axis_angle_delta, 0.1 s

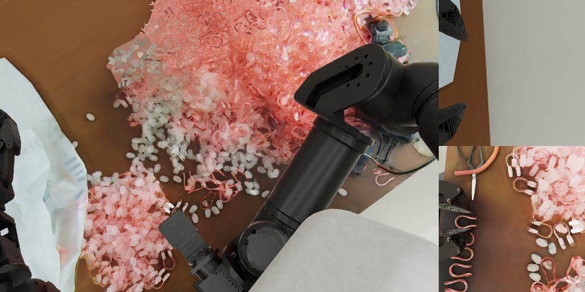R 160 33 17, 0 0 -100, 10 -99 0, 23. L 590 218 268, 94 -16 -29, -16 -99 2, 92. Camera 186 20 1069, 17 -12 -98, -57 -82 0

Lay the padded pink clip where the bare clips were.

right position: 1.4 0.1 1.5; rotation: 0.01 0.02 -1.00 3.1; gripper: 2.3
